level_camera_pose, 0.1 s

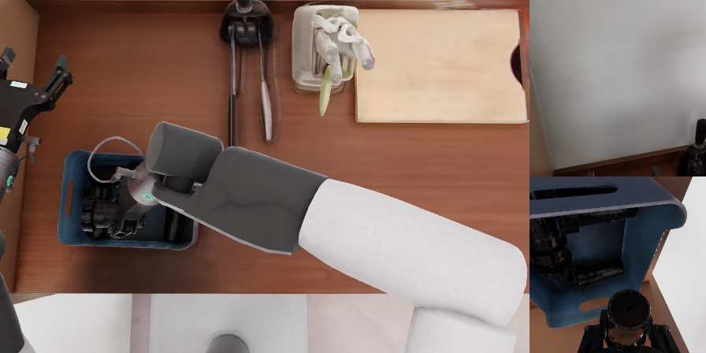R -239 697 47, -59 78 -22, 0 -27 -96, 42. L -319 561 250, 16 23 96, 99 0 -17, 70. Camera 849, 0 99 16, 100 0 0
R440674262441578478500473404042 L420640312516523596599500483070

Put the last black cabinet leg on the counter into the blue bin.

R440677262441578478500473404000
